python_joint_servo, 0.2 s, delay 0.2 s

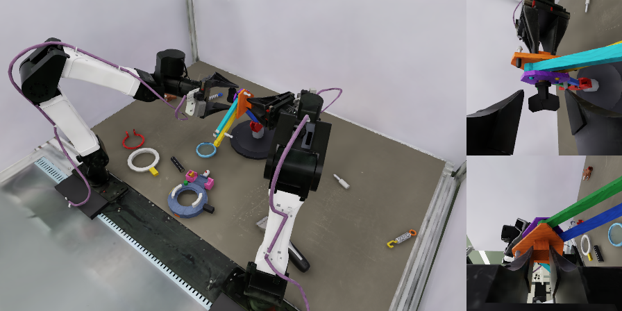R joints 19 109 60 49 -57 89, 378 -8 228, 24 97 0, 0 0 -100, 21. L joints -24 80 45 22 39 78, 360 55 232, 43 -89 -18, -39 0 -92, 62. Camera -230 -399 776, 54 42 -73, 60 -80 -1
right.servo_j([0.324, 1.909, 1.051, 0.864, -0.998, 1.550])
right.gripper.move(0.021)
left.servo_j([-0.423, 1.404, 0.780, 0.392, 0.679, 1.366])
left.gripper.move(0.062)

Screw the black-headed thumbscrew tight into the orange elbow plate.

right.servo_j([0.322, 1.909, 1.051, 0.864, -1.002, 1.550])
right.gripper.move(0.001)
left.servo_j([-0.381, 1.352, 0.754, 0.356, 0.720, 1.375])
